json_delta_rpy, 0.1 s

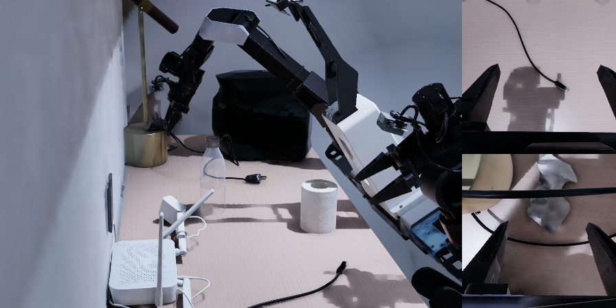R 404 -603 73, 46 -2 -89, -1 -100 2, 79. L 133 302 193, 83 -11 -54, -12 -99 2, 101. Camera 596 1406 632, -18 -93 -31, -98 19 0

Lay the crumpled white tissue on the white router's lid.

{"right": {"position": {"x": -0.6, "y": 1.2, "z": -0.2}, "rotation": {"roll": -0.2, "pitch": 0.0, "yaw": 0.3}}}
